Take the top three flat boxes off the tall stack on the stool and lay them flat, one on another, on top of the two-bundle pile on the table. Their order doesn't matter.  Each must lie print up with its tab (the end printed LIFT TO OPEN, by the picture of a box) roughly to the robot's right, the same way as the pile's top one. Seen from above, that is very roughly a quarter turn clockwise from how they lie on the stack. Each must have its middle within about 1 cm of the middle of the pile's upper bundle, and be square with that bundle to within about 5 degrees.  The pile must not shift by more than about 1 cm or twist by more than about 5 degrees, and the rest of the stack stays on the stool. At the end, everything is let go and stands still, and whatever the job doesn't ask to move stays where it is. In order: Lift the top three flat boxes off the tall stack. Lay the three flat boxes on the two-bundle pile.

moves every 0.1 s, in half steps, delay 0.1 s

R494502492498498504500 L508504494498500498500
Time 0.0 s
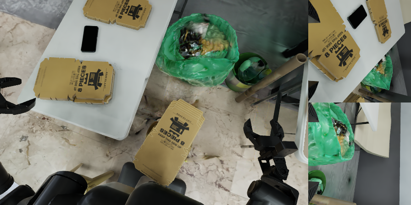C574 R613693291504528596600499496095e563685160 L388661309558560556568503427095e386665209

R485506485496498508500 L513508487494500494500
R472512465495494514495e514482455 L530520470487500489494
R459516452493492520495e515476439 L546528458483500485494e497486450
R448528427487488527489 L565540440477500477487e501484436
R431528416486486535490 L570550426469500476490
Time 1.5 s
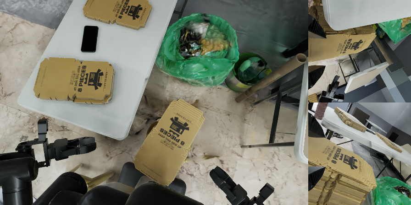C574 R559712229436528571552585514048e561659123 L445695256593531519536415461046e406662173

R411538405480484543486 L588560413464500468487
R411538415482484541491 L582560422468500472491
R412538433486484539490 L574562428473500475491e509480478
R411540445486486535493 L571562432477500479494e497480486
R418538468488488529493 L561564435479500483495
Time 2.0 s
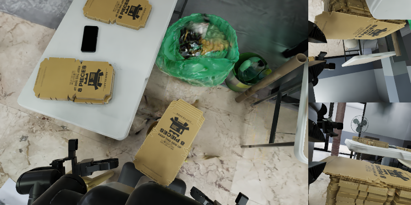C574 R536721209419510558517598506032e563656121 L465710238598512514514402484031e412659165

R425534484491490524500 L559562441481500485500
R440528493493492518500 L553560449485500487500
R450524497495494514500 L550554455487500487500e489508513
R466516500497496510500 L540544464489500489500e479504515
R476510499498498506500 L530540464490500493500
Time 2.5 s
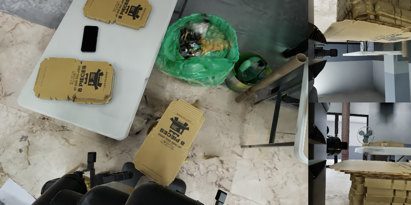C574 R522728207415501552502600500028e563661125 L477724225599503513503400497028e412660165

R488504499e508500502 L523526479494500496500
R494500500e510498499 L515516487496500496500e479500513
L506506496e475496513
L500506492
hold
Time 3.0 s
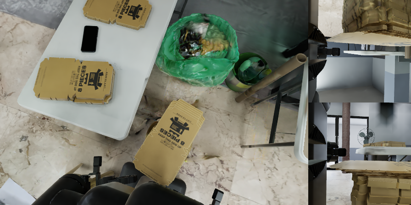C574 R521728207415500552501600500028e563662126 L480728222599500513500400500028e410661168

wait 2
R500510500 L510506497
R500518502 L520510495
R498530506 L534516494500498500500
R496538508 L542518494502496500500e494506508
R496532508500498502500 L538512502e483506517
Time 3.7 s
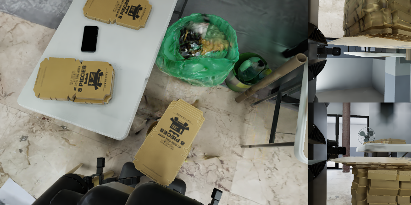C574 R520734207415501552501600500028e564665128 L486731222599501515501400499028e411662168

R496524506 L526508505
R498512504 L521502517
R500504500 L517500523
L515498525e479510525
L515498525e473508527
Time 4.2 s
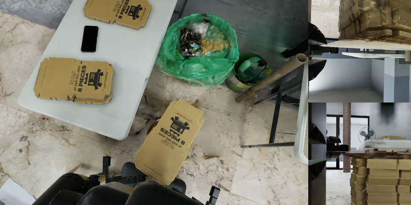C574 R520737208414500551500600500028e564668131 L491732225599500515500400500028e409664171

R488500509 L511502515
R479502515 L511500513
R463500524 L496496508
R456500530 L486492501e474488509
R454498533e491512511 L466478504e458474508
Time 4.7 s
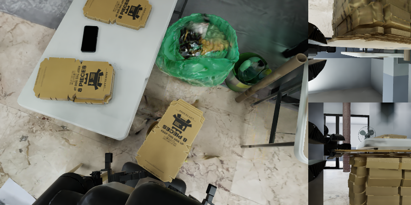C574 R514738212414500551500600500028e561670133 L491731228599500515500400499028e405664174

R454498533e493512512 L452466507
R459498528 L441452515500496500500
R466496530 L437446521500494500500
R479496523 L431442526500488502500
R487496517 L427438530502482502500
